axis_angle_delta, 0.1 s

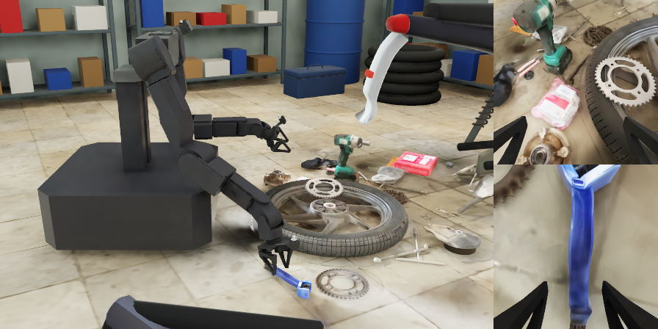R 538 -423 34, 21 -23 -95, -74 -67 0, 55. L 609 271 235, 84 10 -54, 2 -99 -15, 99. Base. Camera 429 -1828 908, 0 94 -34, 100 0 0

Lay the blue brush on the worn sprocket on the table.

right position: 0.2 0.0 -0.5; rotation: -0.13 -0.97 0.20 0.1; gripper: 5.5
left position: 0.0 0.0 0.0
base: 0.0 0.0 0.0
